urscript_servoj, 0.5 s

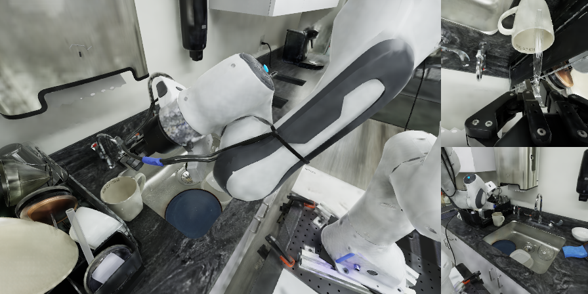R joints 13 -2 18 -145 1 193 1, 544 318 224, 67 38 -64, -48 88 2, 18. Camera 204 446 532, 42 -63 -65, -81 -59 6
servoj([0.2202, -0.0414, 0.3091, -2.5360, 0.0111, 3.3729, 0.0162])
rq_move(201)

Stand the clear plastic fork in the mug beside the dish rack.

servoj([0.2131, -0.0097, 0.3224, -2.5412, 0.0334, 3.4857, -0.0179])
rq_move(255)
